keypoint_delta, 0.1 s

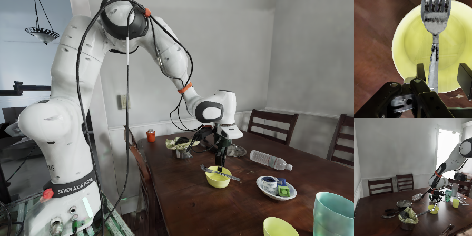R 188 368 578, -2 100 3, 51 -2 86, 41. Camera 458, -1 22 98, 100 4 0

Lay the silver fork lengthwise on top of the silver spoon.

R493440510478499461520502531
